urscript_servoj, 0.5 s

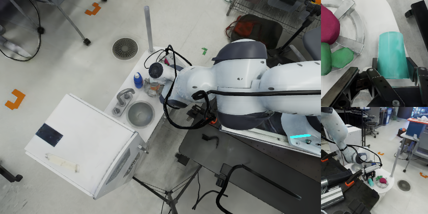R joints 32 93 -27 -82 23 155 -68, 533 -43 30, -11 -40 -91, -96 27 0, 47. Camera 355 393 1060, 15 -24 -96, -84 -53 0
servoj([0.5571, 1.6178, -0.4788, -1.4301, 0.4085, 2.7045, -1.1919])
rq_move(119)

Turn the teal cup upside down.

servoj([0.5525, 1.6097, -0.4747, -1.4397, 0.4072, 2.7082, -1.1966])
rq_move(81)
